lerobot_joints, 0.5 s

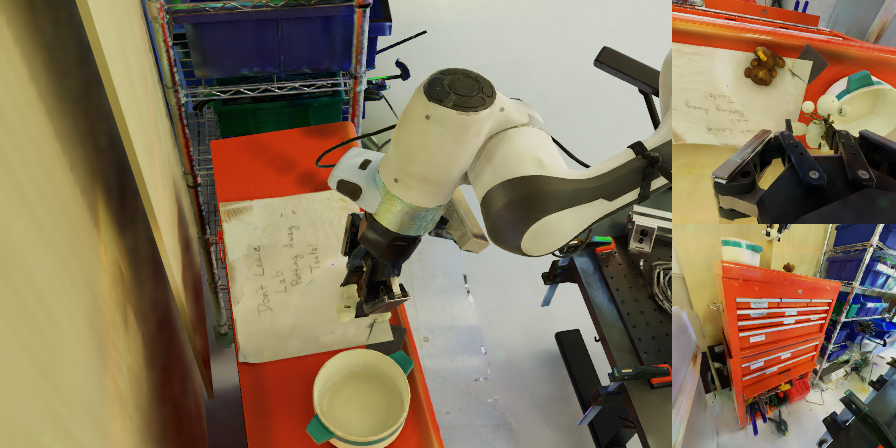R joints 16 35 -11 -72 11 124 -8, 794 133 433, 29 9 -95, -21 98 3, 41. Camera 877 632 1296, -7 -58 -81, -99 11 0
{"j1.pos": 16.4, "j2.pos": 34.7, "j3.pos": -10.8, "j4.pos": -72.3, "j5.pos": 10.9, "j6.pos": 124.1, "j7.pos": -8.2, "grip.pos": 47}

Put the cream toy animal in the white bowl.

{"j1.pos": 20.4, "j2.pos": 38.5, "j3.pos": -9.9, "j4.pos": -67.1, "j5.pos": 8.2, "j6.pos": 125.4, "j7.pos": -5.4, "grip.pos": 1}
